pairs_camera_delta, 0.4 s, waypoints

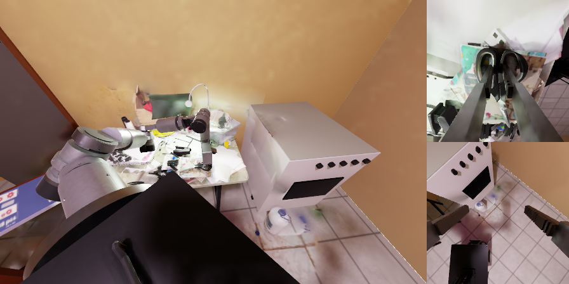R 625 208 286, 33 40 86, 75 44 -49, 92. L -37 120 748, 0 74 67, 14 66 -74, 15. Base. Head 42 42. Camera 620, 0 -75 -66

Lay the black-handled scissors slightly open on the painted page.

L: position x=+1 y=+3 z=+3 rotation rx=+0.1 ry=+0.1 rz=+0.0 grip=-15 | base forward=+0 left=+0 turn_left=+0.0 | head pan=-0.1 tilt=+0.0
